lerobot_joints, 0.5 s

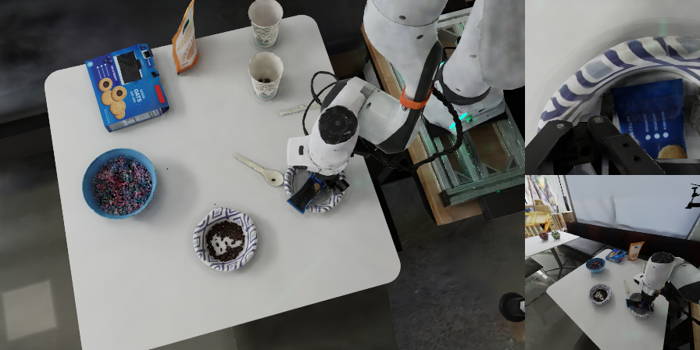R joints -22 16 31 -155 -34 166 13, 366 110 11, -2 0 -100, -45 89 1, 59. Camera 590 391 1126, -7 -28 -96, -97 26 0
{"j1.pos": -22.3, "j2.pos": 16.2, "j3.pos": 30.8, "j4.pos": -155.1, "j5.pos": -33.6, "j6.pos": 165.6, "j7.pos": 13.4, "grip.pos": 67}

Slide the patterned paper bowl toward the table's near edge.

{"j1.pos": -33.4, "j2.pos": 10.9, "j3.pos": 31.3, "j4.pos": -162.2, "j5.pos": -33.2, "j6.pos": 170.2, "j7.pos": 2.2, "grip.pos": 67}
